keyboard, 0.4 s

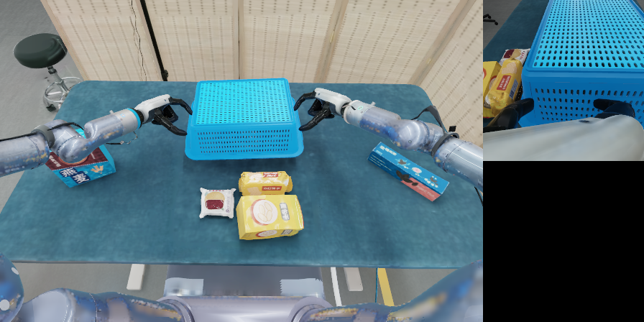R 165 551 539, -84 54 -9, -7 5 100, 74, tips -7 85 130, -16 145 142, -21 81 86, -34 82 69, -52 82 66. L -158 563 533, 86 50 -11, 9 7 99, 77, tips -5 79 133, 7 145 145, 16 75 90, 28 82 72, 46 81 66. Camera 704, 0 82 58, 100 0 0

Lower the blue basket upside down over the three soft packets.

R> a1 f4 s1 k1 z7 index 0 1 0 L> f3 s1 z6
